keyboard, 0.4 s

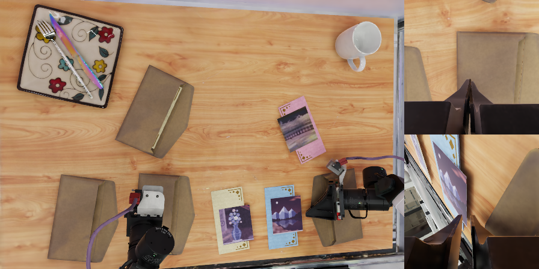R 470 835 -241, -82 57 -8, 56 82 8, 13. L 6 785 -191, 6 79 61, 100 -2 -8, 0. Camera 857, 18 98 -3, 98 -18 0

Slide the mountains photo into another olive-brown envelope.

R> f2 L> d1 r2 w1
